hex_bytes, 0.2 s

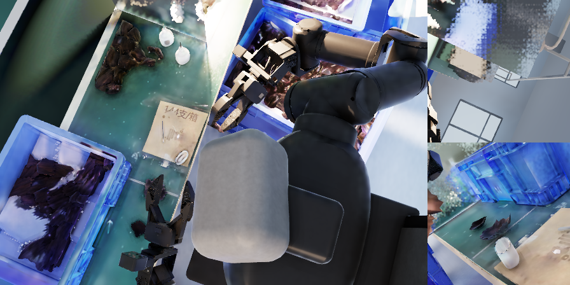R 8 937 259, -66 33 -68, 56 82 -15, 44. L -98 879 107, 19 -20 96, 88 -41 -26, 73. Camera 1084, 0 98 22, 100 0 0

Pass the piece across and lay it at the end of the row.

7897228FA89C7357AEA4D800800800800800800348
